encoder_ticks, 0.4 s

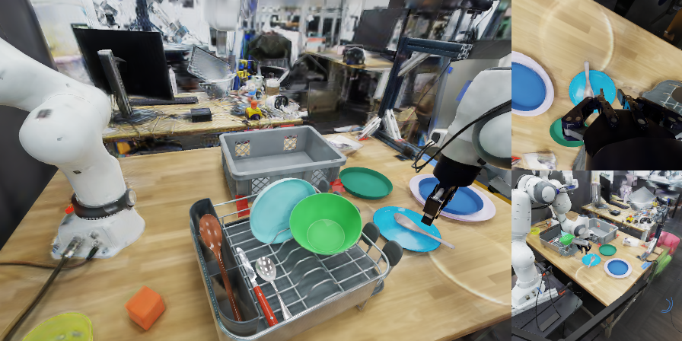R joints -5 20 8 -136 -5 155 -17, 494 32 119, -3 1 -100, -39 92 2, 36. Camera 186 576 545, 80 -23 -56, -27 -96 2
1990,2273,2139,498,1993,3808,1854,36

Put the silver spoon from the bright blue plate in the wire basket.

1964,2342,2122,549,1977,3840,1808,39
